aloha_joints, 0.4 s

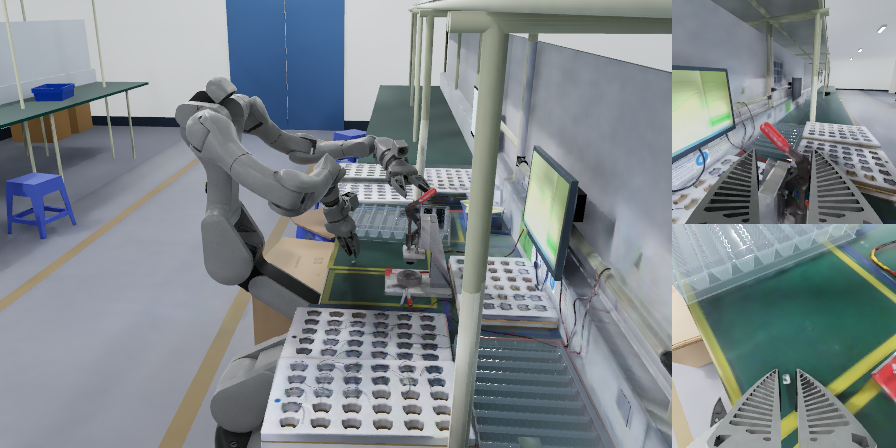R joints -22 -37 -83 -121 107 -54 -48, 399 87 37, 26 39 -89, 83 -55 0, 20. L joints 54 47 29 -99 -47 20 -45, 600 -20 289, 34 -93 -17, -94 -34 0, 69. Camera 539 -1765 818, -10 93 -34, 99 11 0
[0.942, 0.812, 0.514, -1.723, -0.823, 0.351, -0.785, 0.58, -0.387, -0.646, -1.456, -2.106, 1.870, -0.951, -0.844, 0.17]

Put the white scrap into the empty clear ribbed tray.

[0.942, 0.812, 0.514, -1.723, -0.823, 0.351, -0.785, 0.58, -0.378, -0.646, -1.464, -2.091, 1.805, -0.975, -0.760, 0.16]
